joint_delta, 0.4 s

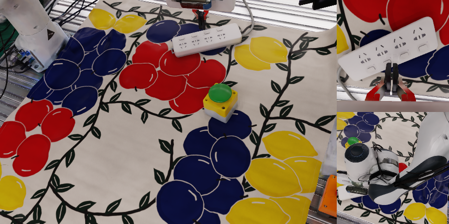R joints 34 22 -9 -128 7 148 144, 490 223 65, -2 -1 -100, -98 -18 2, 0. Camera 866 -444 775, -39 40 -83, 87 45 -19

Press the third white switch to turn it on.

R496490503435505564483500
